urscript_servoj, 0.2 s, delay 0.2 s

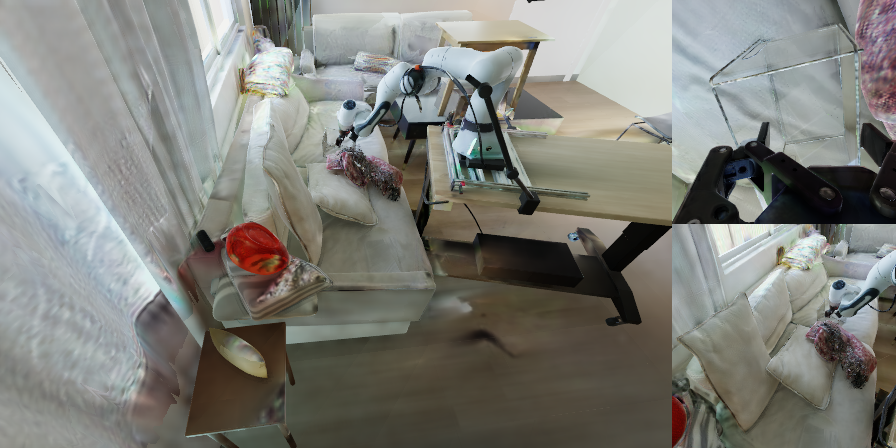R joints -37 98 7 -43 -58 156 30, 632 -435 113, 15 -44 -89, 37 86 -36, 86. Camera 385 1268 1098, 12 -70 -71, -99 -17 0
servoj([-0.6519, 1.7153, 0.1197, -0.7528, -1.0082, 2.7297, 0.5239])
rq_move(3)

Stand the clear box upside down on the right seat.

servoj([-0.6324, 1.6533, 0.0855, -0.8575, -1.0627, 2.7060, 0.4413])
